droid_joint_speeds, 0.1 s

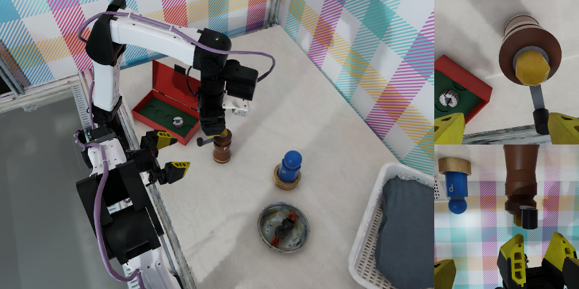R joints 92 109 72 -51 72 -91, 148 39 147, 95 3 -32, -4 100 -1, 79. L joints -41 107 99 -85 -2 -24, 258 90 159, -3 5 -100, -28 -96 -4, 60. Camera 46 -413 865, 23 50 -83, 91 -42 0

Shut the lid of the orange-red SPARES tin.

[0.00, -0.02, -0.02, 0.02, 0.00, -0.01, 0.15, 0.13, -0.59, -0.54, 0.07, -0.07, -0.34, 0.34]
